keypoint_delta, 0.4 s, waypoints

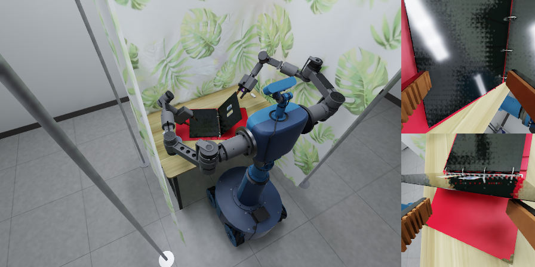R 283 970 1147, -53 71 -46, -29 35 89, 68. L -59 1083 988, 64 75 15, 76 -65 3, 68. Camera 1166, 0 78 63, 100 0 0

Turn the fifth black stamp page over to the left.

R482490492492504508495497512 L516486502504496498498503499
